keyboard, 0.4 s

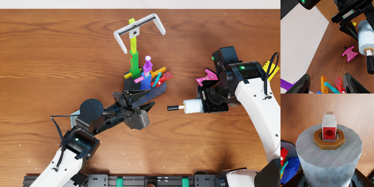R 201 753 226, -25 97 -3, 11 0 -99, 44. L 23 656 216, 86 14 49, 29 65 -70, 37. Camera 909, 0 94 33, 100 0 0

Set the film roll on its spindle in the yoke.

R> x44 L> d8 f38 s6 i1 e6 j2
